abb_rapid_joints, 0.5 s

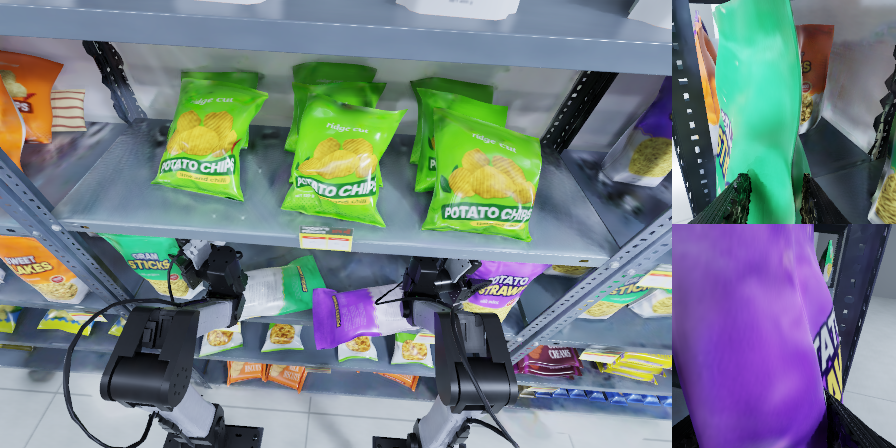R joints 4 99 44 49 80 2, 363 -375 206, 22 -98 -1, -97 -22 7, 44. L joints -1 93 37 56 -69 1, 359 380 211, 39 92 -1, 92 -39 -2, 27. Camera -79 -20 865, 66 2 -75, 6 -100 3
T_ROB_R: MoveAbsJ [3.7,99.5,44.5,49.1,80.3,2.1], vmax, fine, tool0;
T_ROB_R: g_MoveTo 44.4;
T_ROB_L: MoveAbsJ [-1.2,93.0,36.5,56.5,-69.0,0.9], vmax, fine, tool0;
T_ROB_L: g_MoveTo 26.9;

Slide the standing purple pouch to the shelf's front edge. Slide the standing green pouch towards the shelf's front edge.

T_ROB_R: MoveAbsJ [3.8,96.8,43.3,51.0,80.9,1.4], vmax, fine, tool0;
T_ROB_R: g_MoveTo 0.0;
T_ROB_L: MoveAbsJ [-0.5,91.0,36.4,56.1,-70.7,2.4], vmax, fine, tool0;
T_ROB_L: g_MoveTo 0.0;
